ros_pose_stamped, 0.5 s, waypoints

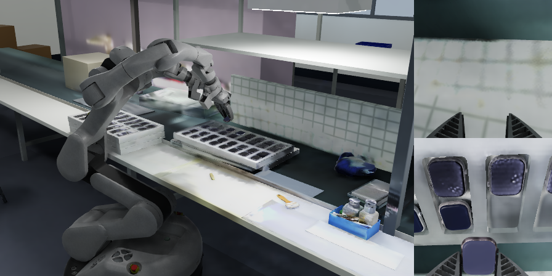R 368 373 168, 22 51 -83, -89 44 4, 35. L 298 560 228, 67 58 -46, -72 67 -20, 43. Camera 974 -1606 810, -32 88 -34, 94 34 0
right_pose: {position: {x: 0.3679, y: 0.3728, z: 0.1683}, orientation: {x: -0.499, y: 0.817, z: 0.170, w: 0.236}}
right_gripper: {position: 0.0346}
left_pose: {position: {x: 0.2979, y: 0.5605, z: 0.2276}, orientation: {x: -0.388, y: 0.762, z: 0.126, w: 0.503}}
left_gripper: {position: 0.0430}

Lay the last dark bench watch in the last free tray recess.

right_pose: {position: {x: 0.3322, y: 0.3755, z: 0.1558}, orientation: {x: -0.557, y: 0.786, z: 0.158, w: 0.217}}
right_gripper: {position: 0.0291}
left_pose: {position: {x: 0.2975, y: 0.5605, z: 0.2275}, orientation: {x: -0.389, y: 0.762, z: 0.126, w: 0.503}}
left_gripper: {position: 0.0432}
